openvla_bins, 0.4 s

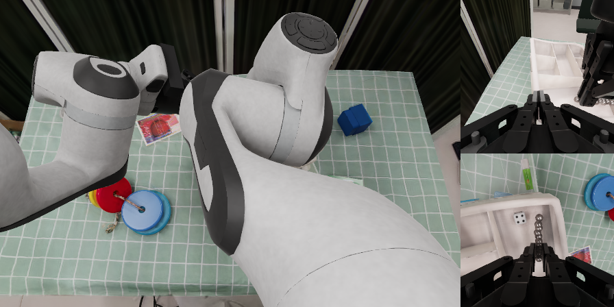R 25 -35 672, -20 32 93, -97 6 -23, 9. L -25 -108 675, 80 2 61, 26 90 -36, 1. Camera 847, 1 -38 -93

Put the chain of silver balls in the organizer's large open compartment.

128 132 139 128 128 128 7 128 128 128 128 128 128 0
